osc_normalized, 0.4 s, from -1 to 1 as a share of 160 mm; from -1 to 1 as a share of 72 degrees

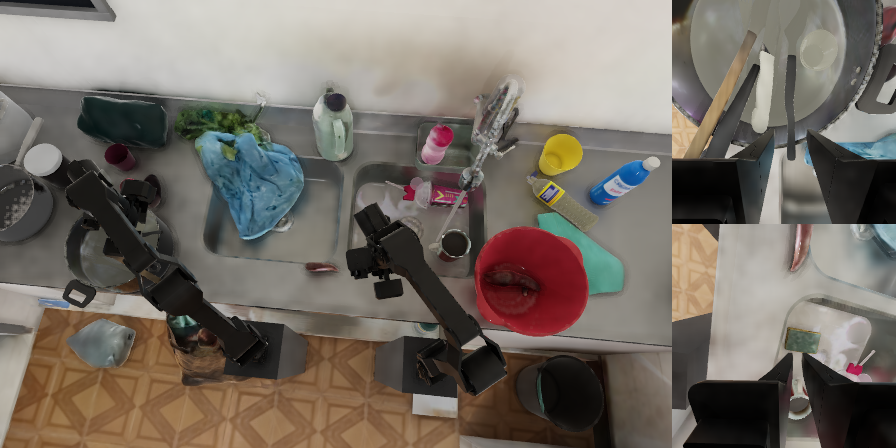R 233 -69 276, 14 6 -99, 96 24 15, 8. L 255 525 293, 0 8 -100, 100 -1 0, 30. Camera -17 5 1240, 33 4 -94, 9 -100 -1

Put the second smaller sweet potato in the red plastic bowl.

[-0.014, 0.459, -0.112, -0.024, 0.062, -0.049, -0.26, 0.000, 0.000, 0.000, 0.000, 0.000, 0.000, 0.30]
